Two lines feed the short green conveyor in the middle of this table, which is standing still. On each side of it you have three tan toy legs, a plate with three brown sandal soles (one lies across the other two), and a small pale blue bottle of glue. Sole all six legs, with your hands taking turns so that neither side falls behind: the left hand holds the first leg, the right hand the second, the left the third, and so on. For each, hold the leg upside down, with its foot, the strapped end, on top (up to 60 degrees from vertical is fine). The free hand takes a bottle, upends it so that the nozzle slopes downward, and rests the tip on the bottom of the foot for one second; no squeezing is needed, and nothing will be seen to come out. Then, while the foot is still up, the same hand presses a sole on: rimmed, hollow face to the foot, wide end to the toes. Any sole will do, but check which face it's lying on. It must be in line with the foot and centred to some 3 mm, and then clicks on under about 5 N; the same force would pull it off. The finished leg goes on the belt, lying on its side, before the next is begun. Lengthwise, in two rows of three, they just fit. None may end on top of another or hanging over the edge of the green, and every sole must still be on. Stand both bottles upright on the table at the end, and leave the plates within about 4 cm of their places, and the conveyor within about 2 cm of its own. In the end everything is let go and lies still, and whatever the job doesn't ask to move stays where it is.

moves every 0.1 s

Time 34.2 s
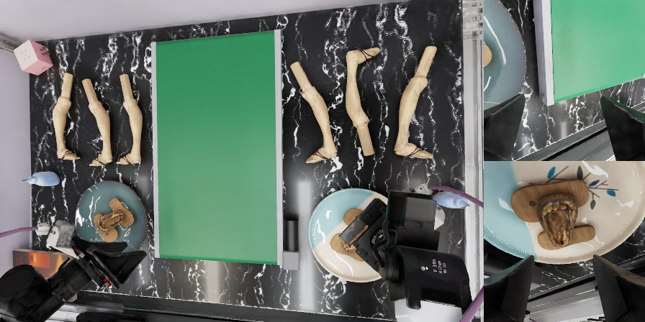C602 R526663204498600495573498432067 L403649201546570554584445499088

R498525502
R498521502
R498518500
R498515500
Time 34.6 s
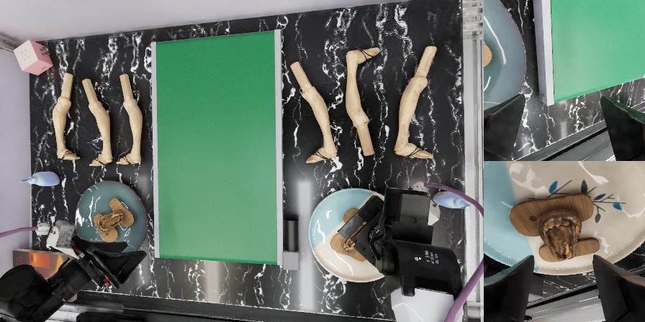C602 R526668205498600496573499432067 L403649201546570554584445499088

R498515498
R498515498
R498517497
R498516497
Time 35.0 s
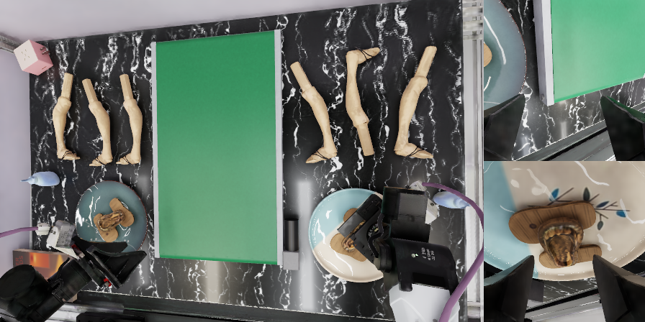C602 R526671206498600496573499431067 L403649201546570554584445499088

R498513497
R498509497
R498507497
R498507496
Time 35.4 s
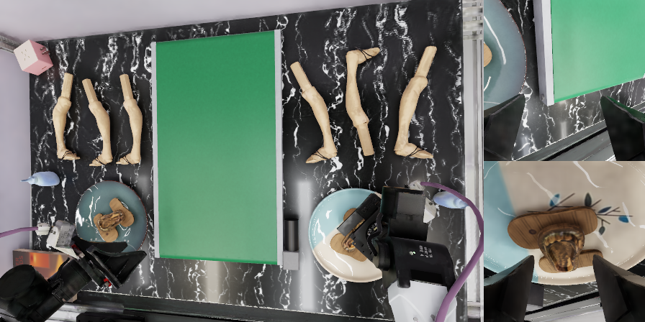C602 R526672205498600497573499431067 L403649201546570554584445499088

R498506496
R498504498
hold
hold
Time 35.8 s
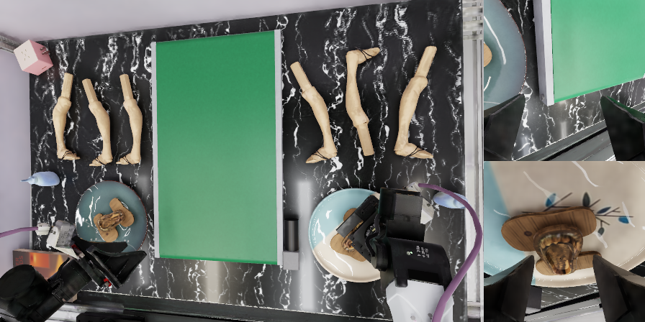C602 R526673205498600496573498432067 L403649201546570554584445499088

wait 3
R498501502
R497502503
R497502503500500501460
R497502503500500501460
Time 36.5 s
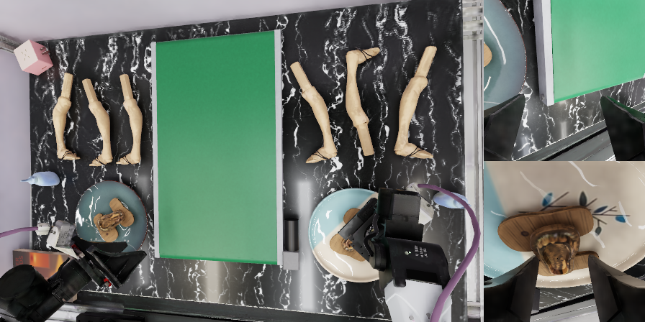C602 R526673204500600495573496432048 L403649201546570554584445499088

R496502504501500502460
R496502505502500502462
R496502505502500502462
R496502505501500502462
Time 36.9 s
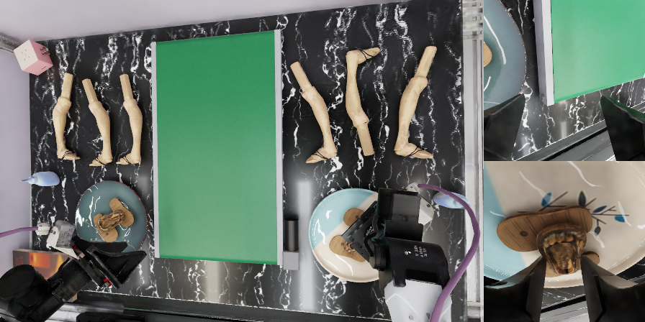C602 R526673204500600495573496432040 L403649201546570554584445499088

R496490505 L504499502499501497500
R496478505 L507498503497503494500
R491464505503498508490 L513496506495506488500
R488451504505497512490 L519491508494508484500
R491454500504497511490 L519485510497507484500
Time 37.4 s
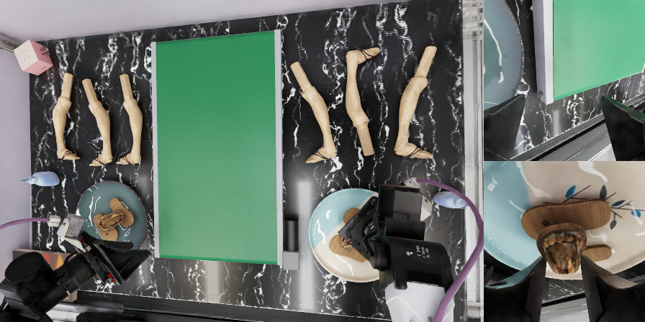C602 R523670207495600498574502432040 L404653200551572547581441503088

R484455496504495515490 L524477514499509481500
R476458494505494519490 L527472517500510478500
R468462494506492523490 L529473519498511475476
R463462495508492525490 L530473518497511474476
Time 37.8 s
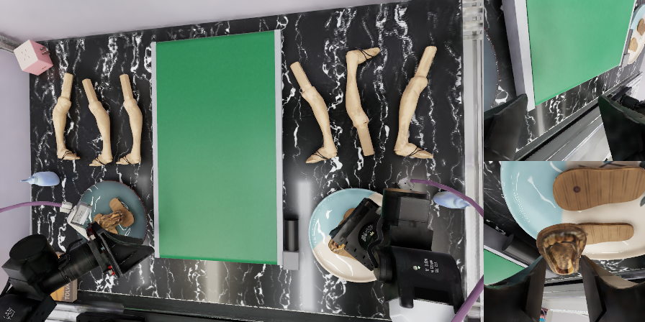C602 R516662208480598502575517436040 L409652203564566539571430504082

R460463496509491526490 L531472516497512473482
R458465496509491527490 L531470516497512472500
R454468495509490528490 L531469516497513472500
R452471494509490528490 L530469516497513471500
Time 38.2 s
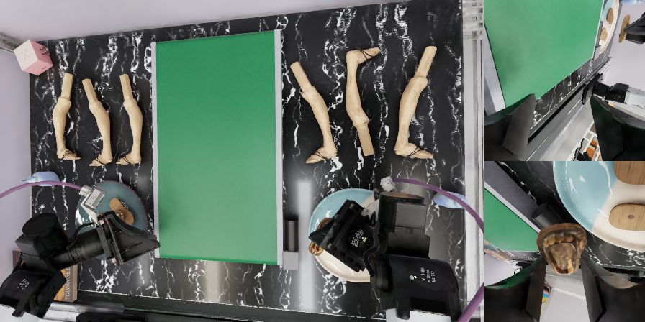C602 R504656208454589507571541443040 L417650207581552527552415507064

R453471497511491528490 L529468515496513471500
R453470499512491528490 L529468514496513471500
R454469501513491529490 L528468514496513471500
R454469503513492529490 L529467513497513471500
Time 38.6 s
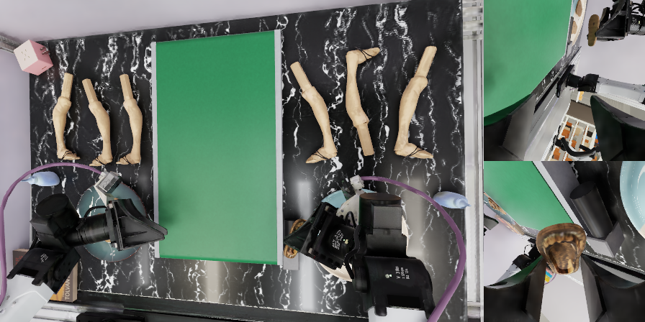C602 R490653207434574508563561452040 L424648212592534518532406513064

R454469503513493530490 L529467510497514472500
R454468504513493530490 L528467509498515473500
R454467505513493531490 L523469506499514476500
R454466506513493531490 L519472504500513479500
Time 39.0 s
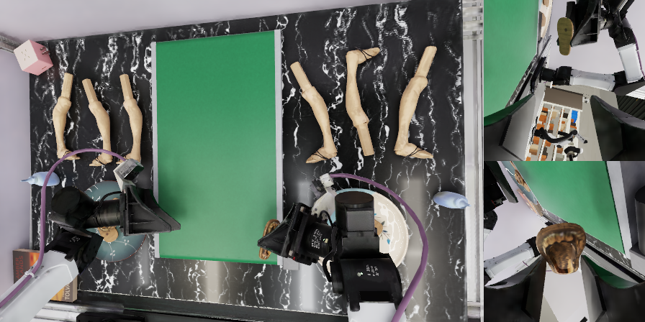C602 R477650207417555508549578462040 L431645216599513509511403520064

R455467507513493531490 L512474500503510486500
R456467507512493531490 L507476496505508491500
R457468508512493531490 L504478495507506495500
R459468509512493531490 L503483496506505496500
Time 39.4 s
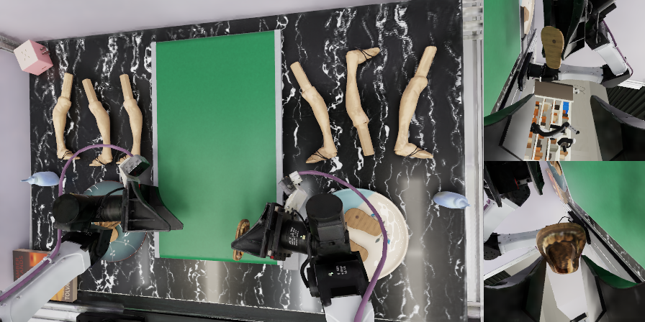C602 R463647207405532506529591469039 L433642217600504506503402520064

R472470509511495524490 L503487496505505497500
R475468510512495522490 L503490496504504498500
R478467509513496520490 L503493497503504499500
R478471506512495519490 L503496499503502500500
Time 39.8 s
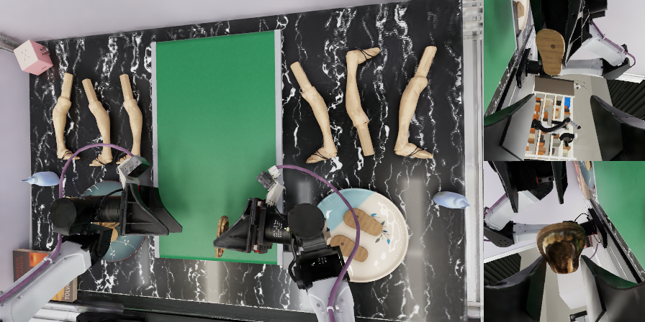C602 R454644208401513504512596474039 L433639215600502502502402518064

R483475503510496515490 L502497501
R487476503509498511490 L501499501
R490477504509499508490
R491480505508500506490
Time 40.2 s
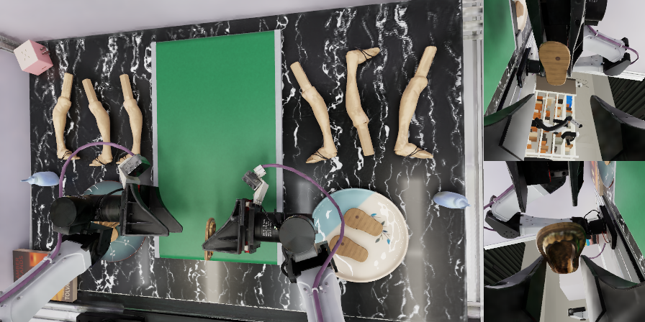C602 R449641207400503500503598478039 L433639216600502501502401516064

R491486506507500505490
R490488508506501504490
R490487510506502504490 L500498501
R489486512507502504490 L500497501
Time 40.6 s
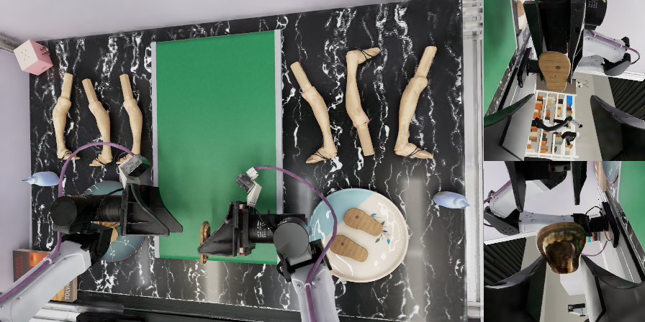C602 R447641205400501497502598478039 L433639215600503501502401516064

R492485513507503504490 L500498501
R495486514506504503490
R498487514506504503490
R499488514506504502490
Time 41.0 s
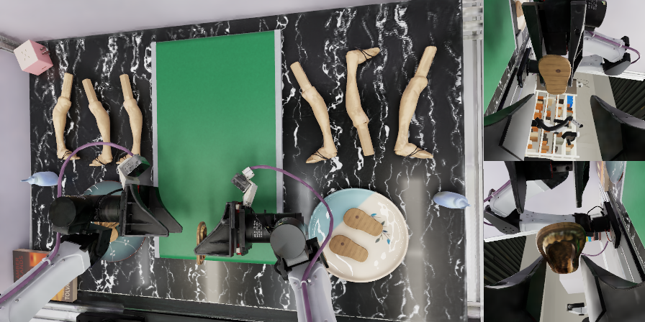C602 R446641205400500496500598479039 L433639215600503501502401516064

R499488513506504502490
R498489513505504502490
R499490512504504502490
R500492509503503501490
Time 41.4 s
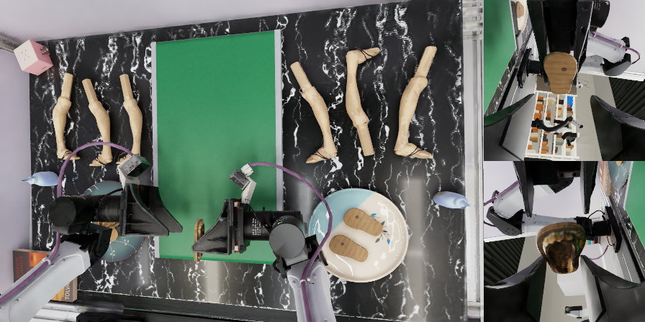C602 R445639208400498498499598482039 L433639216600503502502401516064

R501495505502502501490
R501497503
R501497501
R501498500
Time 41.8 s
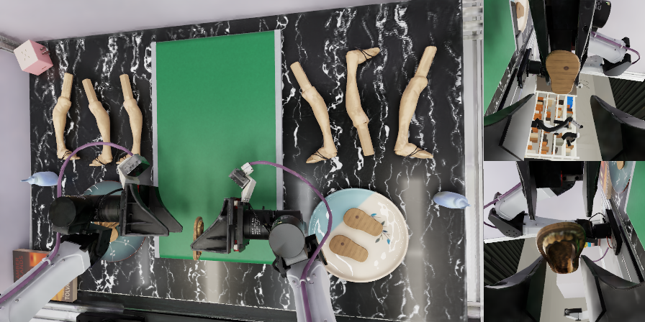C602 R445638208400498499498599483039 L433639216600503502502401516064

R501498500
R500498500
R500498500
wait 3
L509500502499503501500
L517500503499504502500
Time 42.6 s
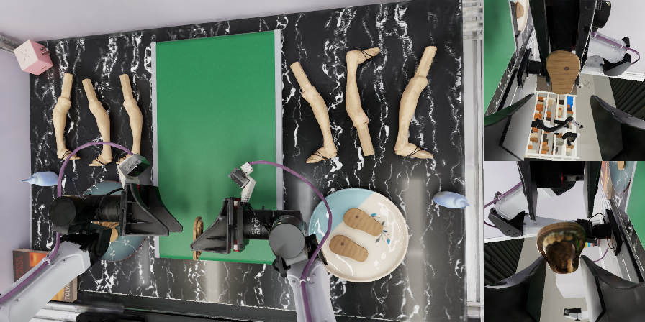C602 R445638209400498499498599484039 L434638216600503501502401515064

L518500503498504503500
L518505500497503503500
L515509499495502503500
L514508500496501503500
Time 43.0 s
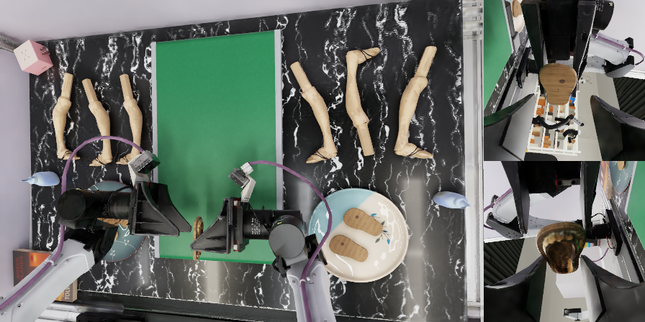C602 R445638209400498499498599484039 L440637216600504497505401515064

L514507501497501502500
L511508501497501502500
L509509501497500502500
L509511501497500502500
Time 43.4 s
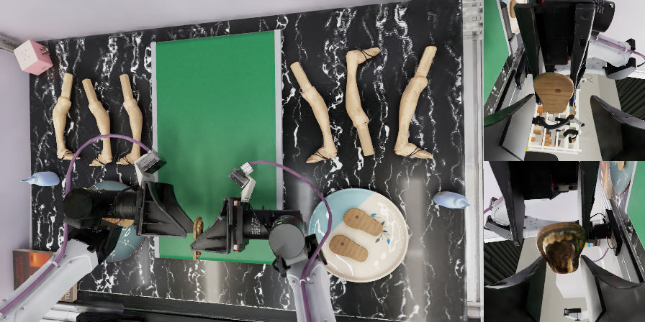C602 R445638209400498499498599484039 L443636216600505496505401514064

L509511501497500502500
L510512501497500502500
L507511501497500501500
L504511501497499501500
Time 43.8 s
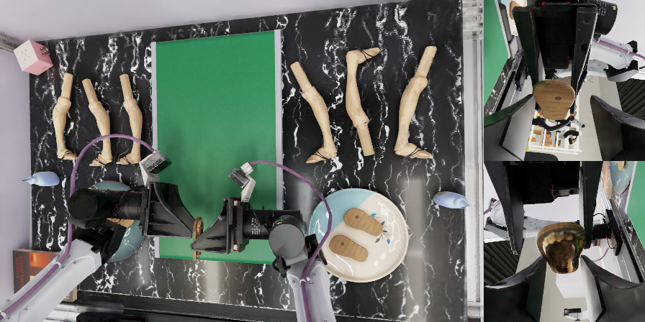C602 R445638209400498499498599484039 L446637216600505496506401514064

L502511502497499501500
L501509502497499501500
L501509501497500501500
L501509500497500501500
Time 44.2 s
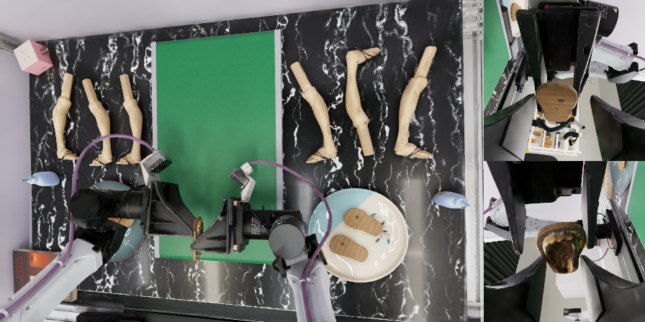C602 R445638209400498499498599484039 L446638216600506497506401515064

L500508500497500501500
L500505500
L500502499
hold
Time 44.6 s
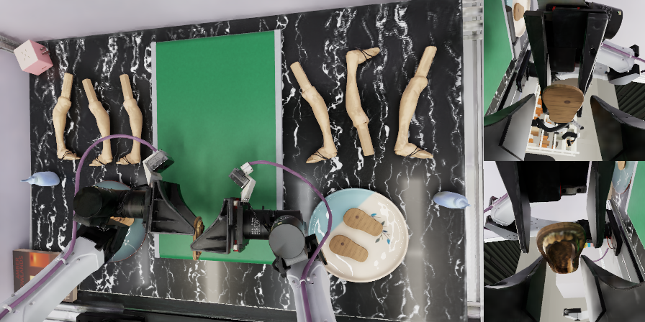C602 R445638209400498499498599484039 L446639217600506497506402517064

hold
L501501498
L501500496
L501500496
L500500497
L499500497500500500460
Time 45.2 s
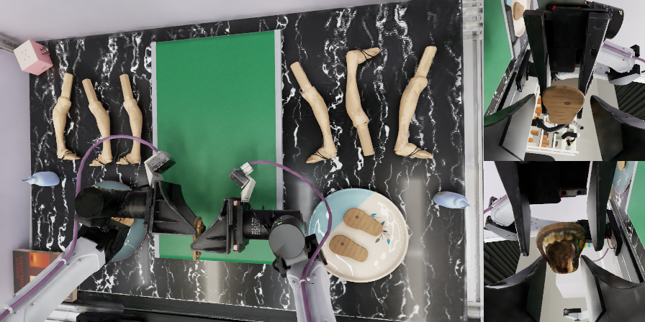C602 R445638209400498499498599484039 L447639216600506496507402517059

L499500497500500500460
L499500498500500500460
L499501497500500500460
L499501498500500500460
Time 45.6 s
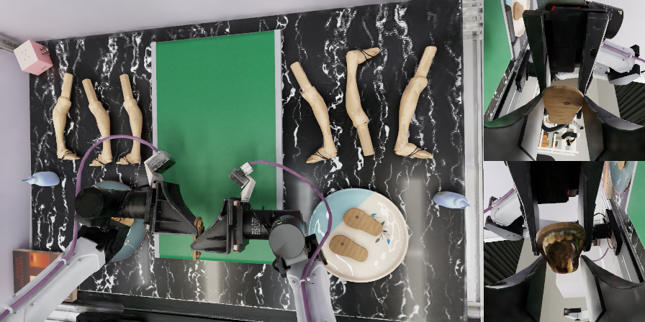C602 R445638208400498499498599484039 L447639216600506496507402517043

L499501498500500500460
L499501498
L499501498
L499500498
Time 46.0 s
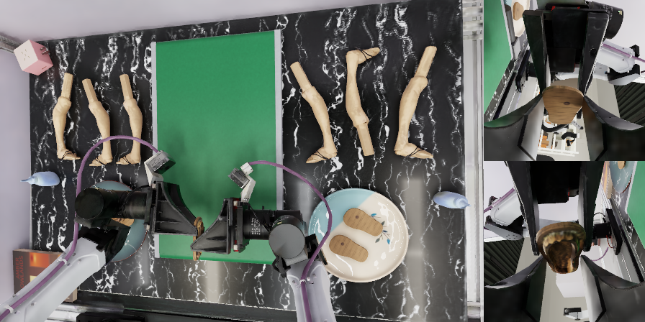C602 R445638208400498499498599484039 L447639216600506497506402517043

L499500498
L499500498
hold
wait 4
R500500501500501500526
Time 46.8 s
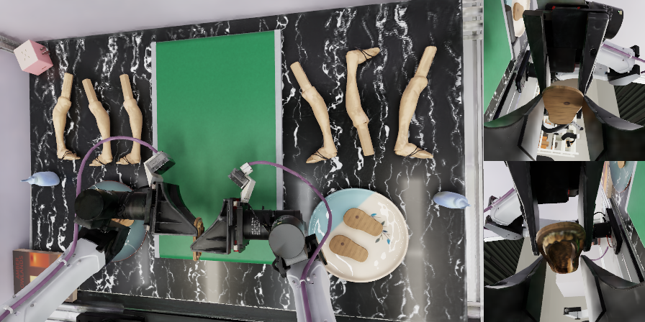C602 R445638208400498498498599484039 L447639216600506497506402517043

R500500501500501500526
R500500501500501500525
L500497501
L500495503
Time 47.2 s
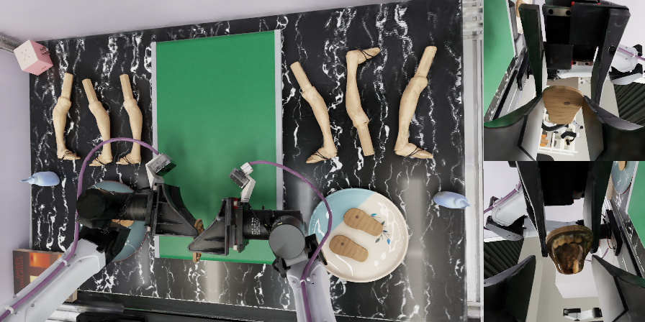C602 R445638209400498499498599484064 L446640215600507496507402518043

L501495503
L501495503
R513501499500500499500 L501495503
R525501499500501498500 L501495503
R539504499502503494500 L506498501502500502490
